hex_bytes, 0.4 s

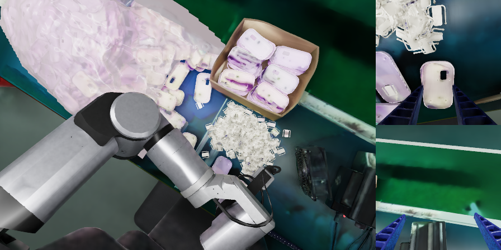R 371 510 -115, 30 57 76, 94 -2 -35, 103. L -10 738 -184, 1 100 0, 71 -1 -70, 46. Camera 754, -19 98 1, 98 19 0

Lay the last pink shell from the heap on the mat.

8008008008008008000007FC8028008008008009E5
